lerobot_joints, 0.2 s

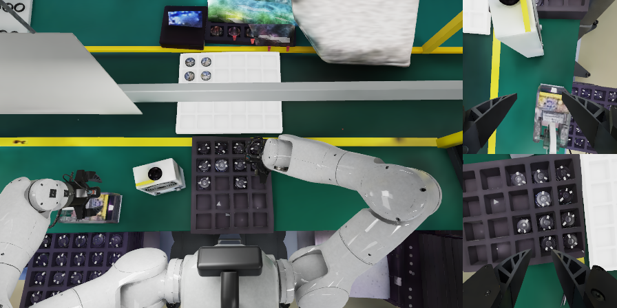R joints -135 62 116 -120 86 27 19, 332 -110 147, 4 20 -98, 99 -10 2, 35. L joints 72 50 -41 -118 -40 -13 -50, 220 447 224, 9 -14 -99, -99 -10 -8, 89. Camera 154 -1 1113, 23 0 -97, 0 -100 0
{"right_j1.pos": -135.1, "right_j2.pos": 61.9, "right_j3.pos": 116.1, "right_j4.pos": -120.1, "right_j5.pos": 86.0, "right_j6.pos": 27.3, "right_j7.pos": 19.3, "right_grip.pos": 38, "left_j1.pos": 71.7, "left_j2.pos": 49.5, "left_j3.pos": -40.6, "left_j4.pos": -118.4, "left_j5.pos": -40.3, "left_j6.pos": -12.7, "left_j7.pos": -50.4, "left_grip.pos": 99}

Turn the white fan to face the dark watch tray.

{"right_j1.pos": -135.3, "right_j2.pos": 60.8, "right_j3.pos": 114.4, "right_j4.pos": -120.2, "right_j5.pos": 84.8, "right_j6.pos": 26.5, "right_j7.pos": 19.7, "right_grip.pos": 39, "left_j1.pos": 71.6, "left_j2.pos": 49.5, "left_j3.pos": -41.8, "left_j4.pos": -119.2, "left_j5.pos": -41.8, "left_j6.pos": -11.7, "left_j7.pos": -50.5, "left_grip.pos": 100}
